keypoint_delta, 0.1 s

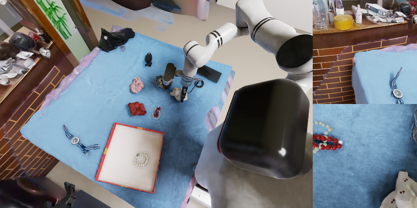R 148 710 361, 4 100 -1, 23 0 97, 63. L -300 524 -84, -61 57 54, 66 -1 75, 64. Camera 756, 0 92 40, 100 0 0

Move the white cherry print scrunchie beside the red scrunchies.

R501508500499499494501500503
